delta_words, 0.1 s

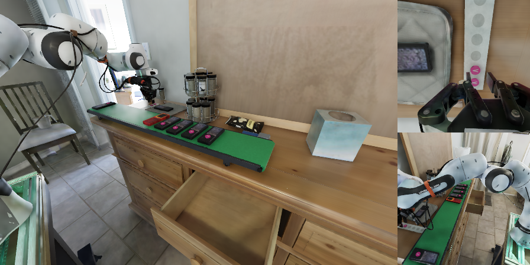R -339 300 1047, 5 99 10, -84 -1 54, 34. Camera 335, -2 47 88, 100 4 0

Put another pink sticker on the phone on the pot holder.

R left 2 up 1 near 3 tipnear 1 open 1
